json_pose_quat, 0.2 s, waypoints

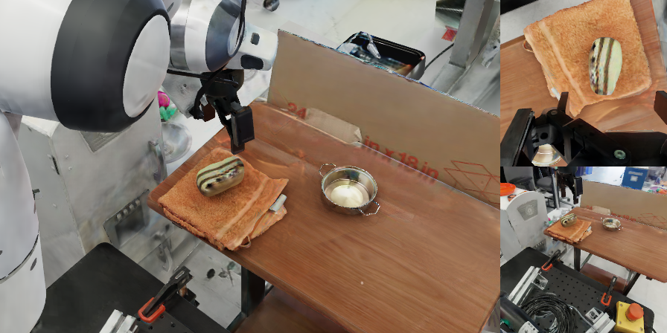R 514 193 154, 0 0 -100, 30 96 0, 88. Camera -40 -326 890, 53 44 -73, 64 -77 0
{"arm": {"position": [0.514, 0.193, 0.154], "rotation": [0.000, 0.149, 0.989, 0.001], "gripper": 0.088}}

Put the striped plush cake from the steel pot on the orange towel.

{"arm": {"position": [0.516, 0.194, 0.153], "rotation": [-0.001, 0.149, 0.989, 0.002], "gripper": 0.089}}
